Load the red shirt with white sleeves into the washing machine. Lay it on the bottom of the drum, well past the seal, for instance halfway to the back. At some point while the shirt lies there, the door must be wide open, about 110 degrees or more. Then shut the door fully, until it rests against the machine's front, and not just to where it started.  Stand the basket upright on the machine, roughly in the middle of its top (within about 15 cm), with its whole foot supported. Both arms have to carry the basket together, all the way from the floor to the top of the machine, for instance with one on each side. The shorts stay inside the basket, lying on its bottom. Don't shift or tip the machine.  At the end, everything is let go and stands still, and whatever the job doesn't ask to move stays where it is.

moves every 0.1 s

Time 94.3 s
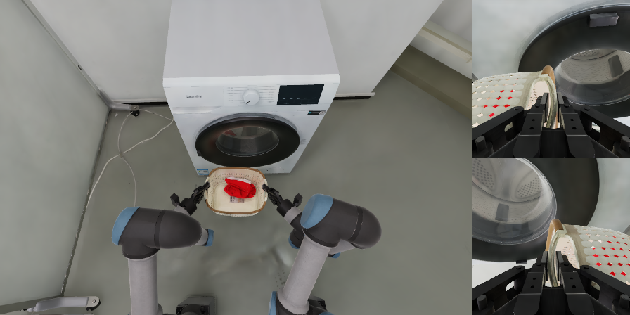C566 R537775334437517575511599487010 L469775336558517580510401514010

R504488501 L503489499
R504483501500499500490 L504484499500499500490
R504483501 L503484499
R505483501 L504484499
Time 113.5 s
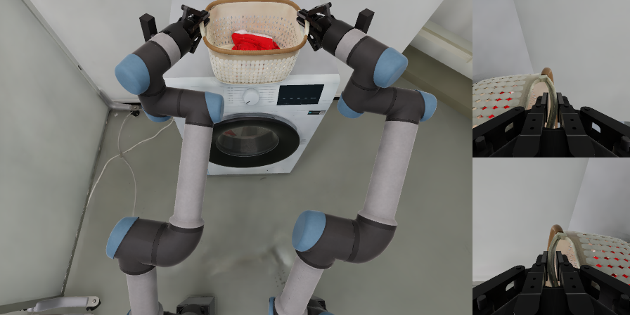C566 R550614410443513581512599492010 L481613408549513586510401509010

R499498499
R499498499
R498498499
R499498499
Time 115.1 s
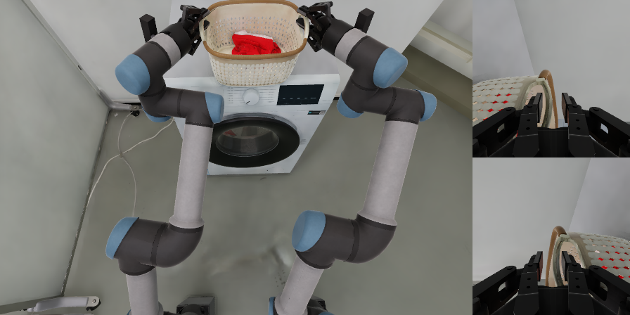C566 R550614410443513581512599493025 L481614408549513586510401509026

R500504500 L500504500
R504503495 L496502495
R508500491 L492499490
R512498487 L489498487
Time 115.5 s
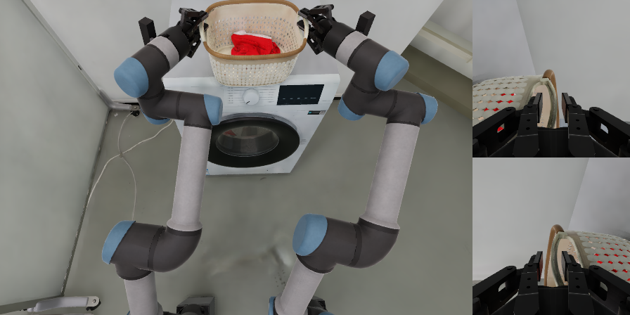C566 R551614408443513581512599493025 L480615406549513586510401509026

R510499491 L492497490
R510499491 L492495489
R511499491 L491494487
R514498488 L488494484
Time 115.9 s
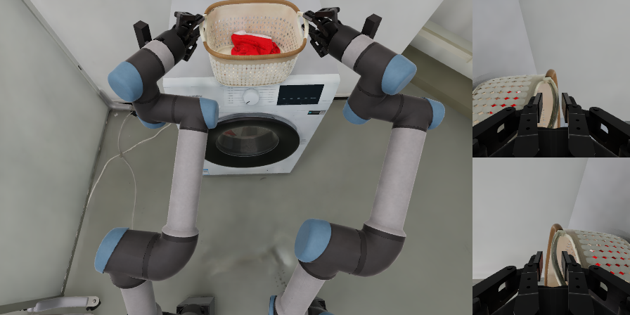C566 R554614405443513581512599493025 L477615403549513586510401510026

R515499488 L488493484
R515498487 L488493484
R514499488 L488493485
R509501487500500500490 L492496484501500500490
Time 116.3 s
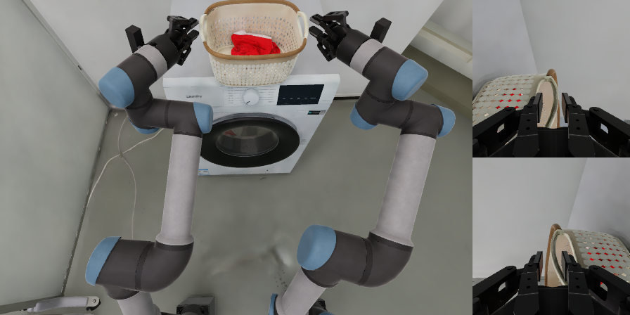C566 R558613400443513581512599493025 L474615398549513586510401510025

R505505486500500500490 L497499483501500500490
R502506485500500500491 L500501481501500500490
R502507485 L501501481
R502506485 L502501481
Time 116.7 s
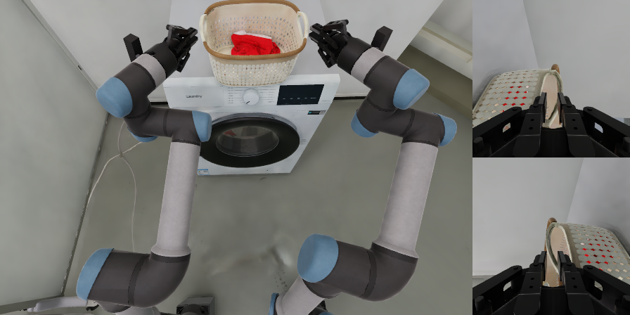C566 R557615395443513581512599493016 L473616393549513586510401510015

R502506485 L503501482
R503504489 L502500486
R502505490500500500489 L503500487501500499489
R501506489500500500489 L504501486501500499489
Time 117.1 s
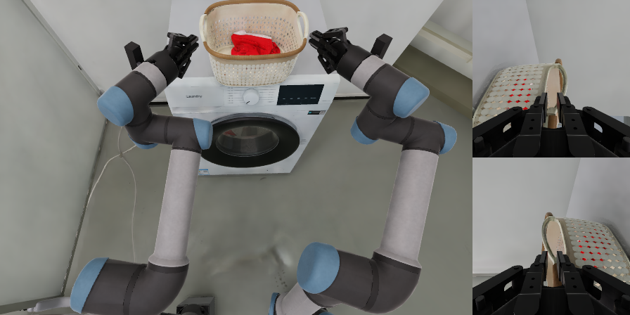C566 R557617391442512581512599493009 L474618388549513586509401510009

R499508486500501500491 L505502483501500500491
R499508486 L505502483
R499508486 L505503483
R499508486 L506503483
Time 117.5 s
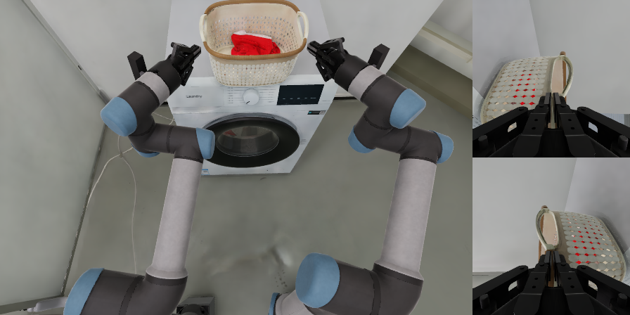C566 R556620385443512581512599493005 L476621383549513586510401509005

R500506489 L504501486
R498506491500500500490 L507501488501500500490
R495507492 L509502489
R492509490 L512503487
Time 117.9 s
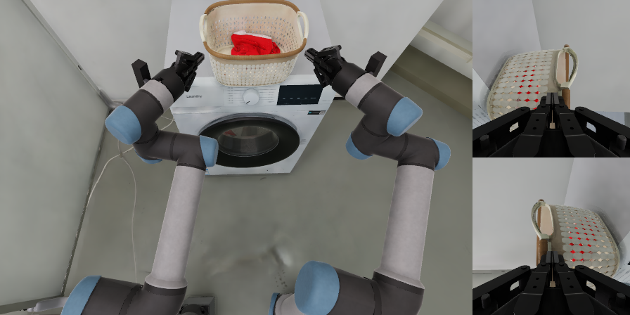C566 R554622382443512581512599493001 L478623380549513586510401509001

R491509490 L511503487
R491508489 L512503487
R491508489 L512503488
R493506492 L509501490
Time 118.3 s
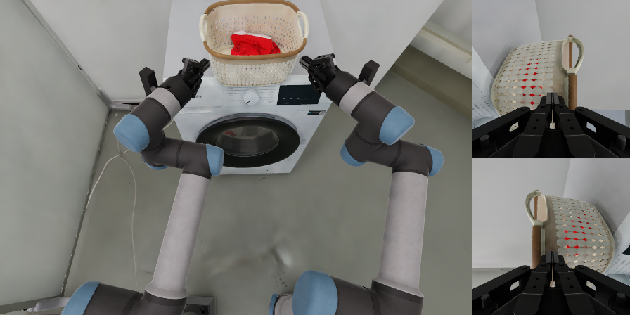C566 R550624378443512581512599493001 L482626376549513586510401509001

R492506495 L509501492
R490506495 L511501492
R487508494 L515503492
R487508494 L515503491
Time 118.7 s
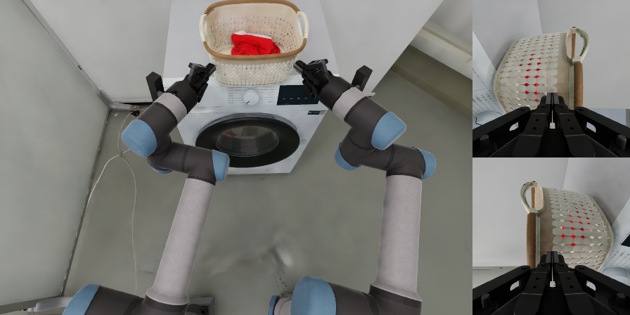C566 R546626376443512581512599493001 L486628374549513586510401509001

R487508494 L515503492
R490506495 L512501492
R489506495 L512501493
R489507495 L513502492
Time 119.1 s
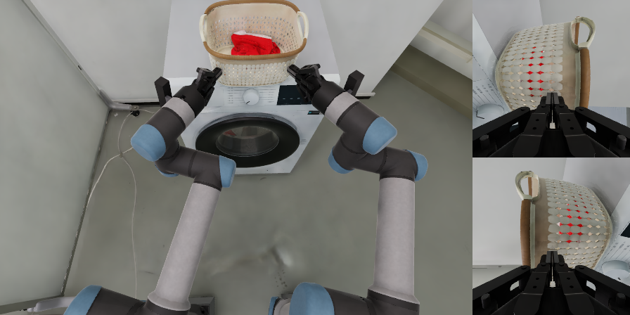C566 R542628374443512581512599493001 L491630373549513586510401509001

R489507495 L513502493
R494505503 L507500500
R498502511 L502497509
R500502515 L500496513
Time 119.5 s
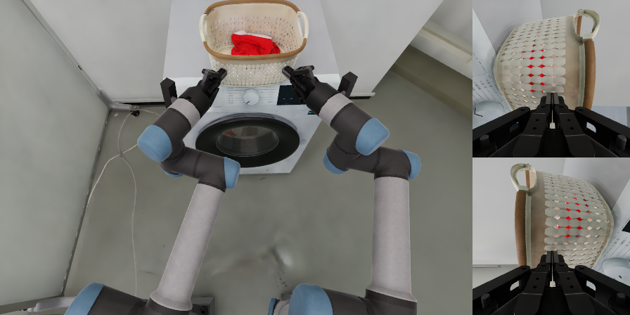C566 R539629375443512581512599493001 L494630374550513586510401509001

R501502516 L500497514
R501502517 L500498514
R501502519 L500499516
R500503519 L500499517
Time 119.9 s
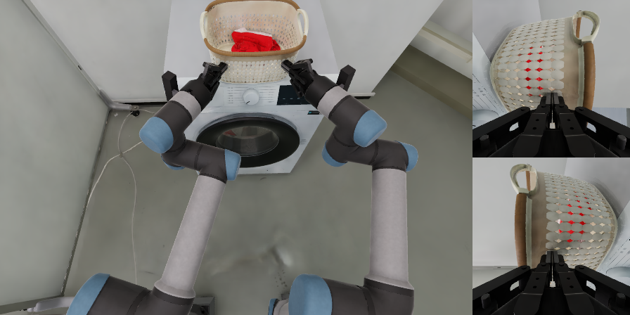C566 R539629380443512581512599494001 L494630379550512586510401509001

R500503519 L499499517
R501503514 L499500512
R501503514 L499500511
R501504515 L499500513
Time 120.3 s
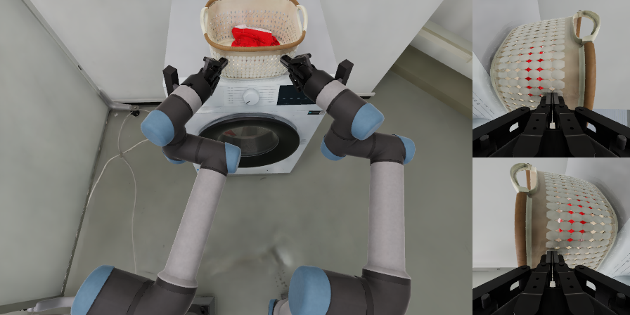C566 R539629385443512581512599494001 L494630384550512586510401509001

R501503519 L499499517
R501504519 L499500517
R501503519 L499499517
R501504518 L499500516
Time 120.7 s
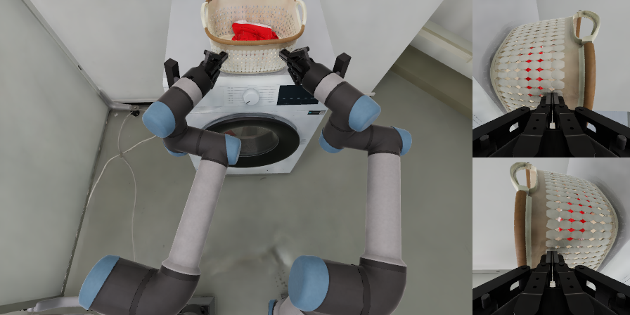C566 R538629391443512581512599494001 L494630390550512586510401508001

R501503518 L499499516
R501504518 L499500516
R501504519 L499500517
R501504519 L499500517
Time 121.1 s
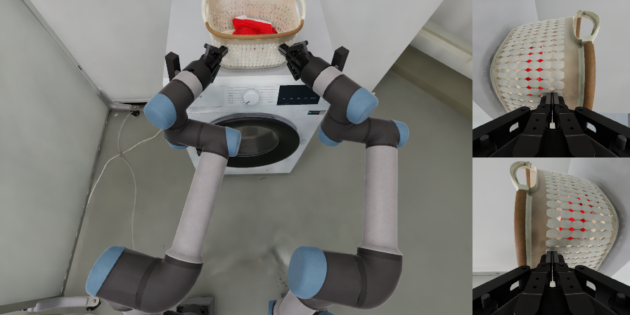C566 R538629396443512581512599494001 L494630395550512586510401508001

R501504518 L499500515
R501504518 L499500515
R501504519 L499500516
R501504515 L499500513
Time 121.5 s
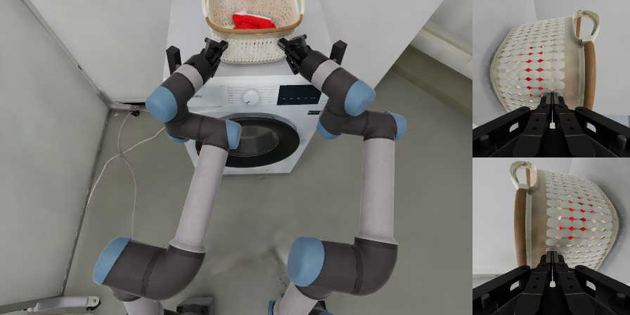C566 R538629402443512581512599494001 L494630401550512586510401508001

R502499505499500500515 L498495503500500500515
R503495496499500500515 L497491494500500500515
R504493494500500500513 L496488491500500500514
R505491493500500500530 L496487490500500500530
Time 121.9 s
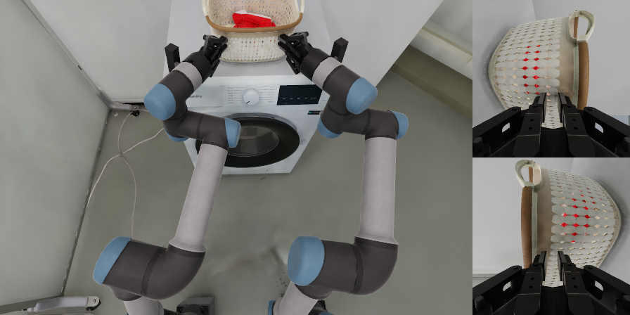C566 R538627401443512581512599494016 L493628400550513586510401509017

R506490492500501500529 L496486489500500500529
R506488490499501500529 L495484488500500500527
R506488490500501500519 L495483487501499500514
R507488490500500500506 L495483487
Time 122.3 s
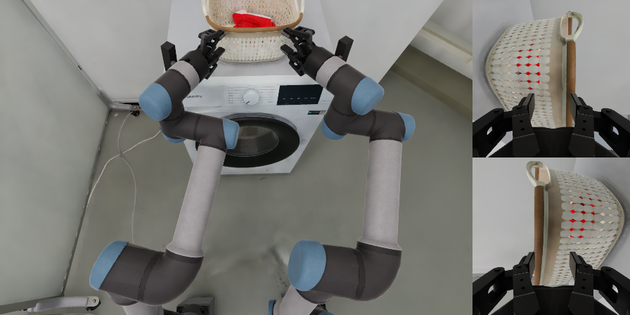C566 R539623397443512581512599493045 L492624396549513586510401509045

R507487490500500500528 L496483486501500499527
R507488489500500500527 L496483487500500499527
R506488490500501500525 L496483487500500500526
R506487489500501500511 L496483487500500500512
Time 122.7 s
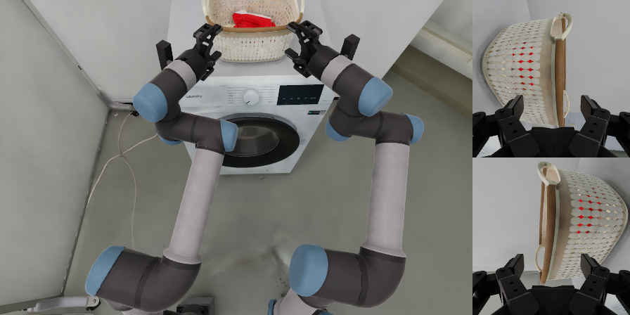C566 R540618394443512581512599493072 L491619393550513586510401510072

R506489492 L497484488
R507489491500500500513 L497484488501500500513
R507488491500500500513 L496483487501499500513
R506490492500500500512 L496485489501499500512
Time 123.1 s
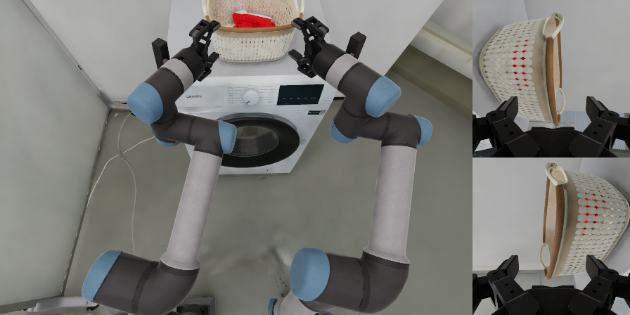C566 R541614390443512581512599493085 L490615389549513586510401509085

R504495496 L498490493
R503499499 L499495497
R503500500 L500495497
R503500501 L500495497
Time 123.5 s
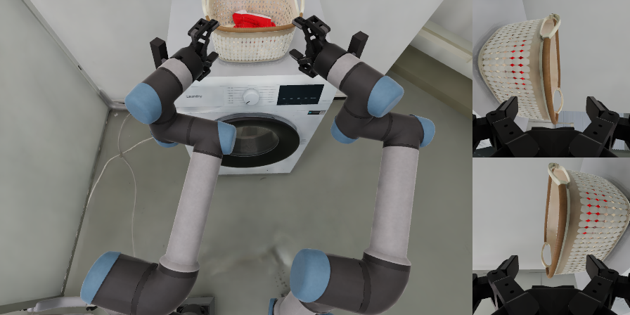C566 R542614390443512581512599493085 L490614388549513586509401509085

R503500501 L500497498
R502500500 L500498499
hold
hold
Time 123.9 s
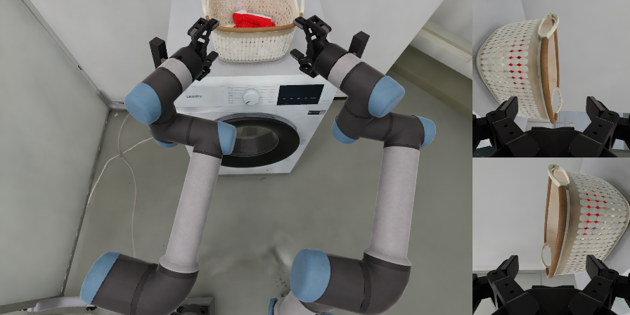C566 R542614390443512581512599493085 L490614388549512586509401509085

hold
hold
hold
hold
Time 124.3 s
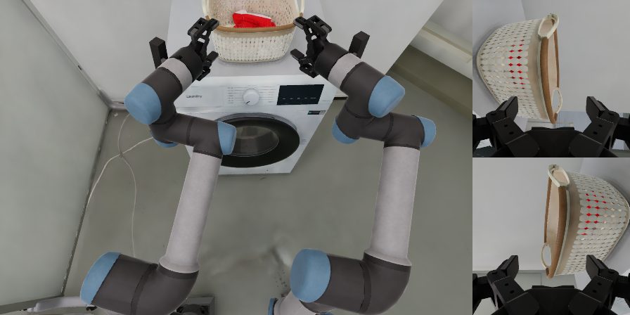C566 R542614390443512581512599493085 L490614388549512586509401509085

hold
hold
hold
hold
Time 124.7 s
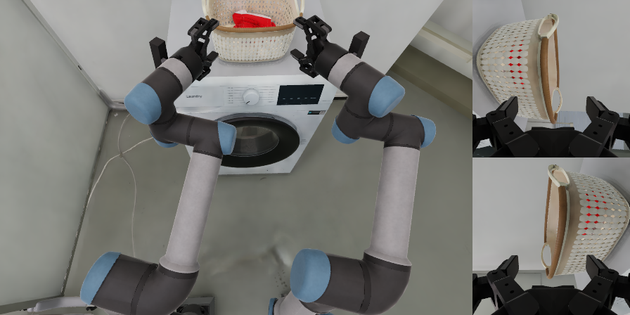C566 R542614390443512581512599493085 L490614388549512586509401509085

hold
hold
hold
hold
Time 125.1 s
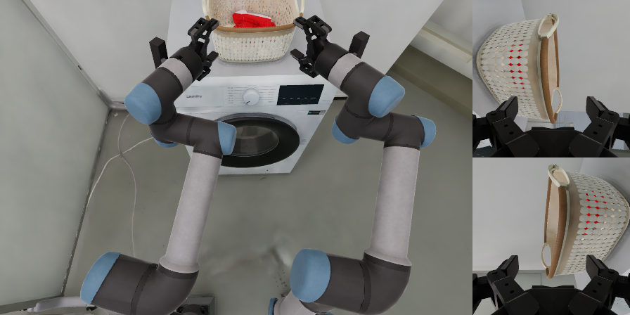C566 R542614390443512581512599493085 L490614388549512586509401509085

done
